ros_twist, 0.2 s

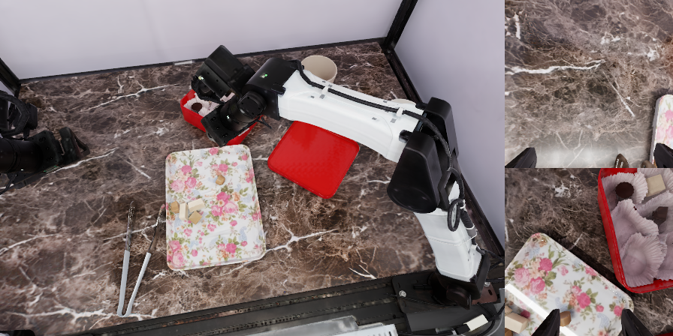R 391 6 132, 37 33 -87, 57 -82 -7, 50. L 359 331 141, 44 -21 -88, 14 -95 29, 95. Camera -35 4 716, 48 -8 -88, -16 -99 0

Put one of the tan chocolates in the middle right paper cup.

right_twist: {linear: {x: -0.145, y: 0.027, z: -0.137}, angular: {x: -0.27, y: 0.21, z: 0.24}}
right_gripper: {position: 0.050}
left_twist: {linear: {x: 0.000, y: 0.000, z: 0.000}, angular: {x: 0.00, y: 0.00, z: 0.00}}
left_gripper: {position: 0.095}
